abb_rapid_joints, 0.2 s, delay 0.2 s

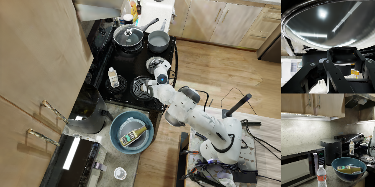R joints -8 56 -37 -105 52 197 3, 472 -610 50, 18 -80 -57, 98 21 0, 40. Camera 425 314 1290, 9 -44 -89, -98 -19 -1
MoveAbsJ [-7.9,56.0,-37.1,-105.2,52.4,197.4,2.6], vmax, fine, tool0;
g_MoveTo 40.5;

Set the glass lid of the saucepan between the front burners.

MoveAbsJ [-7.9,55.6,-37.0,-105.5,51.7,197.6,2.9], vmax, fine, tool0;
g_MoveTo 68.0;
